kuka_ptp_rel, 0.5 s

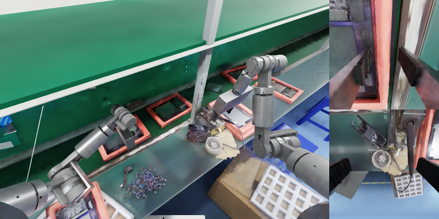R joints 149 -80 -92 -85 4 138 -19, 577 -285 267, 12 8 -99, 54 -84 0, 96. L joints 49 95 -60 -62 -11 106 11, 551 210 30, 0 0 -100, -83 -55 0, 37. Torso joints 64. Base. Camera 61 0 842, 69 0 -72, 0 -100 1

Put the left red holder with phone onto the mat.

L: PTP_REL {A1 0.59, A2 -0.15, A3 0.23, A4 0.27, A5 0.35, A6 -1.06, A7 0.04}
L: GRIP(0.0)
